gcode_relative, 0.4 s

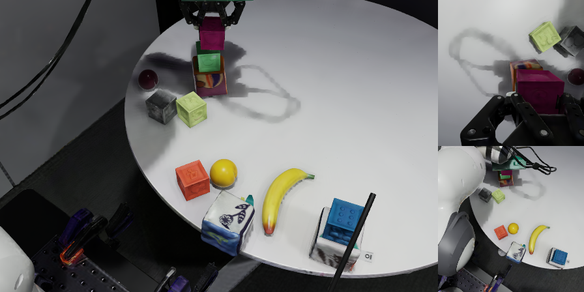R 657 129 195, 1 3 -100, -59 80 2, 45. Camera 17 -341 754, 53 37 -77, 58 -82 0

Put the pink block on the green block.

G91 G1 X8.4 Y17.8 Z-10.0 A0.4 B-0.2 C2.2 S4.7
